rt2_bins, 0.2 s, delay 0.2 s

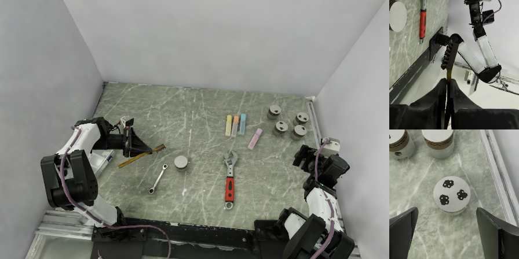R 265 -443 88, 87 -26 -42, -29 -96 -2, 76. L 252 193 189, 13 -96 -26, 17 -24 96, 6. Camera -109 26 901, 53 0 -85, -1 -100 0

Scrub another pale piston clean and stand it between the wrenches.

0 128 128 128 128 128 128 35 128 128 128 128 128 128 255
